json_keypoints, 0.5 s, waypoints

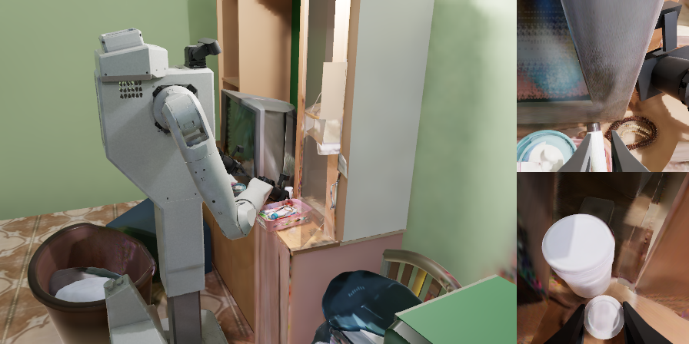R 556 186 14, 72 36 -59, 42 -90 -4, 30. L 368 256 151, 81 2 -58, 1 -100 -1, 15. Camera -298 -1634 888, 34 87 -34, 93 -36 0
{"right": {"points": [469.3, 142.7, 84.8, 545.2, 208.7, 14.8, 566.3, 163.9, 12.8]}, "left": {"points": [271.1, 254.0, 220.6, 368.7, 238.3, 150.4, 368.3, 273.6, 150.8]}}

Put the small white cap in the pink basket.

{"right": {"points": [452.0, 135.9, 107.8, 529.1, 199.4, 37.6, 547.7, 159.6, 35.9]}, "left": {"points": [271.0, 253.9, 220.6, 368.7, 237.9, 150.4, 368.3, 274.2, 150.8]}}
